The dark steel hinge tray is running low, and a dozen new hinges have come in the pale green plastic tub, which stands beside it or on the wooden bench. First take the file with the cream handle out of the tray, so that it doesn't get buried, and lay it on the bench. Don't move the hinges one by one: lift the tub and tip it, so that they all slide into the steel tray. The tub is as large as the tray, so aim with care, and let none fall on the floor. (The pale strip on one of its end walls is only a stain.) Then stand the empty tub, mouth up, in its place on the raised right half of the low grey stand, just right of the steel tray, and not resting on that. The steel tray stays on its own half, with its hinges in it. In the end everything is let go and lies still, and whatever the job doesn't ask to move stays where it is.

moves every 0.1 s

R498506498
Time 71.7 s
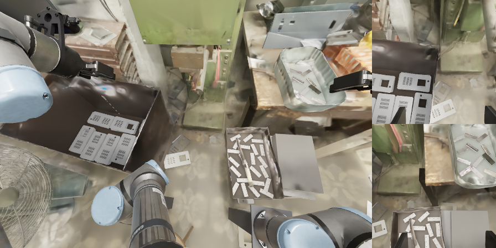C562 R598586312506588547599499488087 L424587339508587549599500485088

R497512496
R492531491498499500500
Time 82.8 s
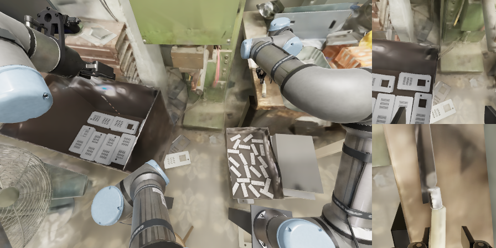C562 R606677405516598486596481479040 L424587339508587549599500485088

R515400503504498505506
R535402500506496507500
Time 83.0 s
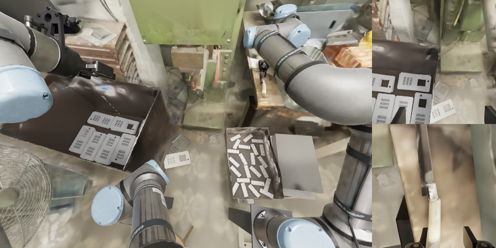C562 R607666406515598487596482479044 L424587339508587549599500485088

R564425494507495510500
R586448489509494512500
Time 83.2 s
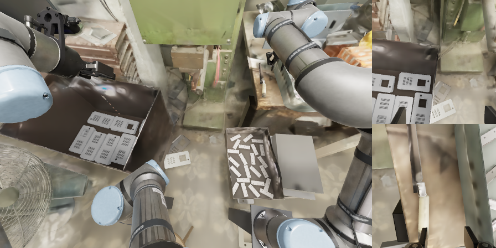C562 R613656406511599490597487481045 L424587339508587549599500485088

R602468486510493513500
R611481484511493514500
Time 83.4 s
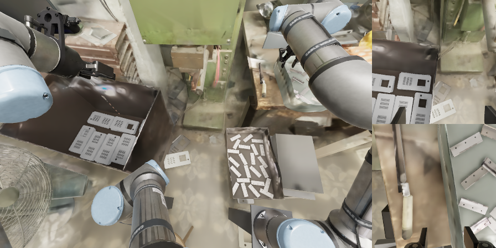C562 R625652404506600493598493483045 L424587339508587549599500485088

R615488484512493515500
R617492484512492515500
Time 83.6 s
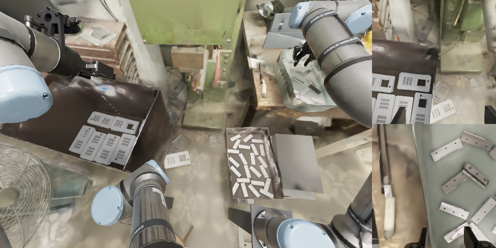C562 R636650403502600497599498485045 L424587339508587549599500485088

R618496483511492515500
R619497483511492514500
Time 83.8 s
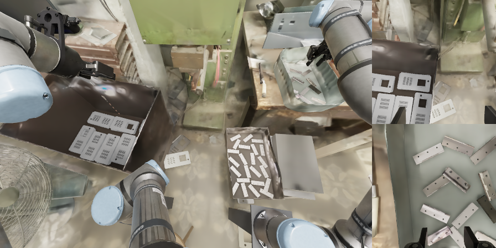C562 R650649402495600502599505488045 L424587339508587549599500485088

R619501483510493513500
R619505482510494513500
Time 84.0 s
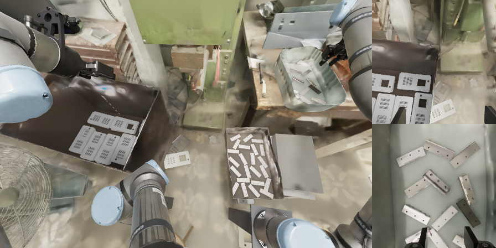C562 R668649400488599507599513493045 L424587339508587549599500485088

R604519485508495511500
R590532488507496509500
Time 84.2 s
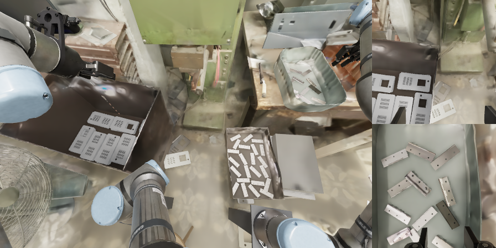C562 R679650399484598509598517495045 L424587339508587549599500485088

R561537492504497506500
R538538496503498504500
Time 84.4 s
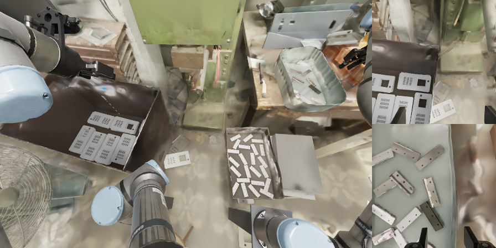C562 R689654398480597512598521497045 L424587339508587549599500485088

R520528498
R509518499
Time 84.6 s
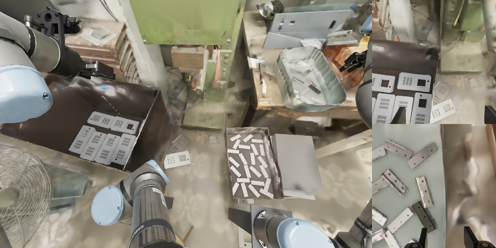C562 R693659397478597512597522498045 L424587339508587549599500485088

R504510501
R502505501
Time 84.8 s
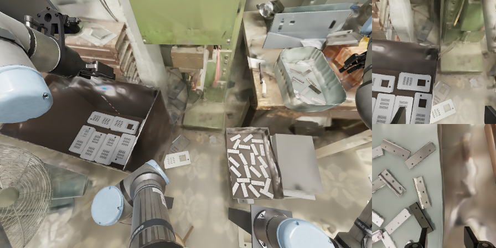C562 R694660397478597513597522498045 L424587339508587549599500485088

R500503501
R500502501
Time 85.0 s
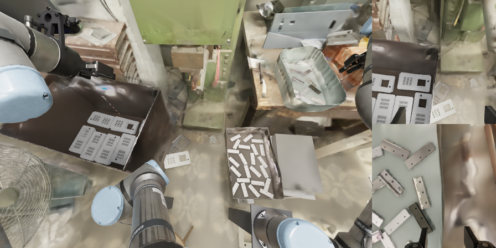C562 R694660397478597513597522498045 L424587339508587549599500485088

hold
hold
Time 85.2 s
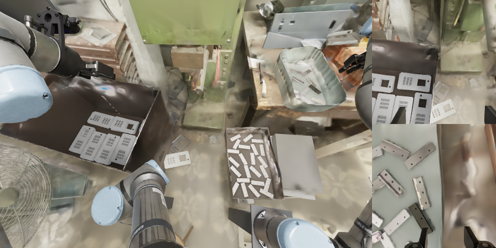C562 R694661397478597513597523498045 L424587339508587549599500485088

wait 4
R499504501
R498509501
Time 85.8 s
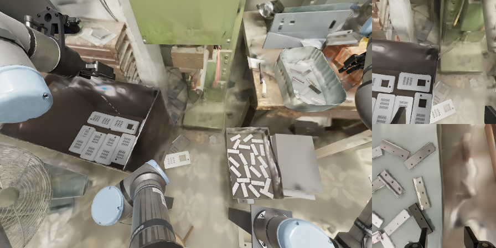C562 R694661397478597513597523498045 L424587339508587549599500485088

R495522503500500500493
R493533505499499500493
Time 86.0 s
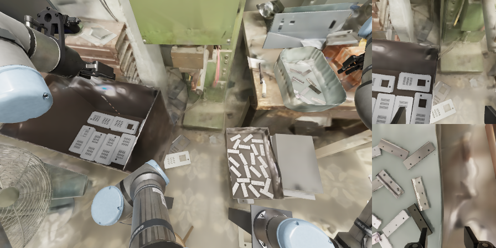C562 R694663398478597513597523498045 L424587339508587549599500485088

R491540506499499500492
R490545506
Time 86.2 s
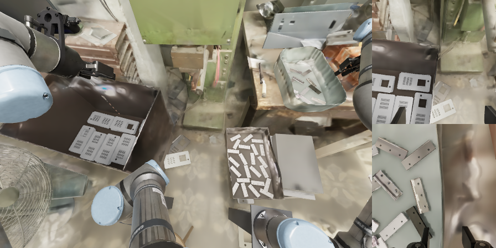C562 R693667398478597513597523499040 L424587339508587549599500485088

R491542505
R492536504
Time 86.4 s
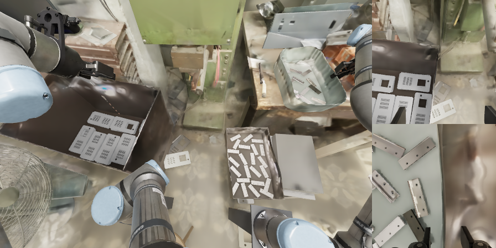C562 R692672399478597512597523499038 L424587339508587549599500485088

R494525503500500499461
R496516502500500499462
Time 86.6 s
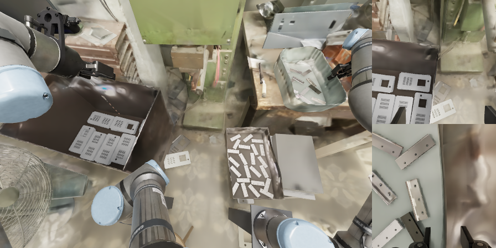C562 R691676399478597512597522499038 L424587339508587549599500485088

R497509501500500500462
R498504500
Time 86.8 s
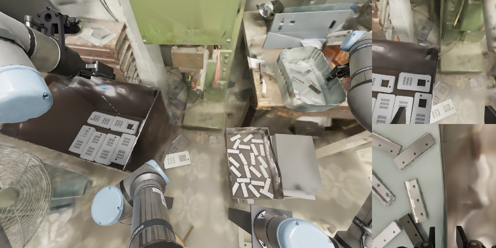C562 R690678400478597512597522499028 L424587339508587549599500485088

R499501500500500500472
R499500500500500500486
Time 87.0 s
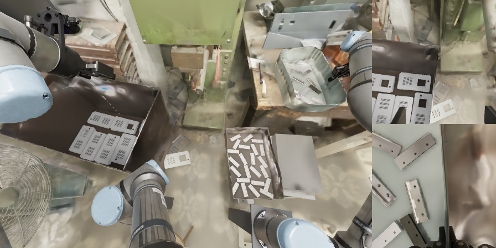C562 R690678400478597512597522499006 L424587339508587549599500485088

R500495500500500500494
R500491499500500500494
R499480498500500500494
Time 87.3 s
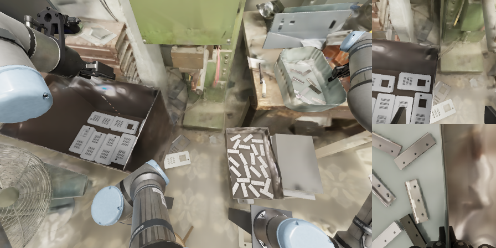C562 R690678400478597512597522499006 L424587339508587549599500485088

R499470498
R499456495
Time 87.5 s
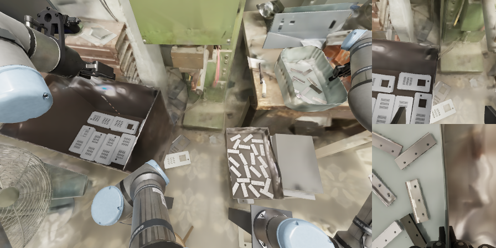C562 R690675399478597512597522499006 L424587339508587549599500485088

R499446493
R499450493
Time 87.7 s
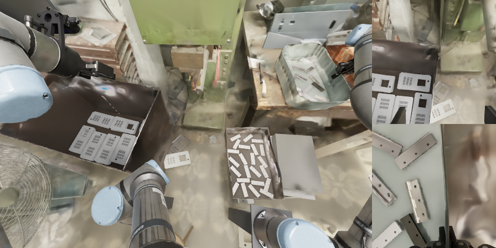C562 R690670399478597512597522499006 L424587339508587549599500485088

R499456492
R499469494
